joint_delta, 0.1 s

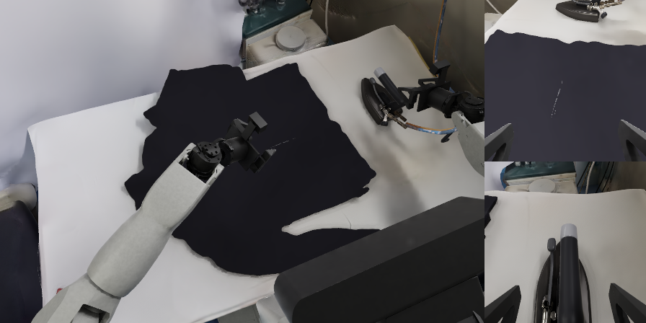R joints 25 -47 -22 98 -46 -29 12, 528 -598 172, 85 3 -53, 2 -100 -3, 74. L joints 36 40 -59 -112 39 40 20, 499 -73 229, 23 -79 -57, -96 -28 0, 89. Camera 174 107 992, 35 -14 -93, -36 -93 0

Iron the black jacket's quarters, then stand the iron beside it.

R508500495509500494496501 L500500500500500500500501
